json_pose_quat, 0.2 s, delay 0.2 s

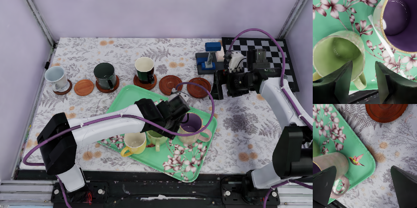R 337 -212 156, 43 50 -75, 41 -85 -33, 89. L 205 -13 117, 43 -24 -87, -50 -87 0, 35. Camera -176 4 948, 51 3 -86, 1 -100 -2
{"right": {"position": [0.337, -0.212, 0.156], "rotation": [0.226, -0.922, -0.154, -0.273], "gripper": 0.089}, "left": {"position": [0.205, -0.013, 0.117], "rotation": [0.064, 0.934, -0.250, 0.246], "gripper": 0.035}}

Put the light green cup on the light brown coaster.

{"right": {"position": [0.338, -0.212, 0.156]}, "left": {"position": [0.206, -0.013, 0.093], "rotation": [0.066, 0.934, -0.248, 0.248], "gripper": 0.036}}
